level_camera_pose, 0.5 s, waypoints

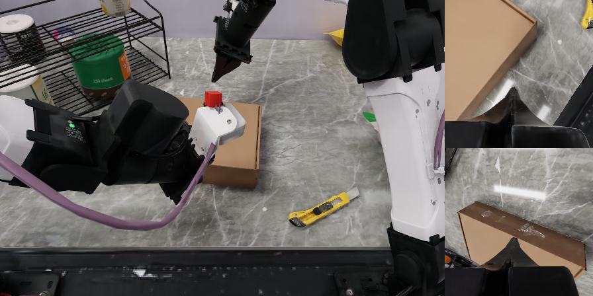R -4 392 581, -42 88 23, 91 41 6, 0. L -25 413 318, 61 60 51, 54 16 -83, 0. Camera 495, 2 73 68, 100 -3 0
R499598395458588523591541506000 L494603329561560551554516417000

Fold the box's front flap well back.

R500599395461589523592540503000 L494602331560560554556517419000
